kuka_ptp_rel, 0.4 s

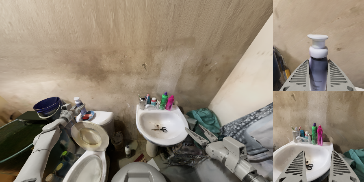R joints -115 0 36 -136 24 0 35, 341 -358 135, 95 19 -26, 19 -98 0, 93. L joints 54 26 -27 -77 -20 10 -21, 639 604 61, 95 16 -26, 16 -99 0, 64. Base. Camera 50 24 619, 84 0 -54, 0 -100 0

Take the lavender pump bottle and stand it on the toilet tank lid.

R: GRIP(94.5)
L: PTP_REL {A1 -0.91, A2 -0.22, A3 0.47, A4 3.01, A5 0.49, A6 -2.61, A7 -0.58}
L: GRIP(57.9)
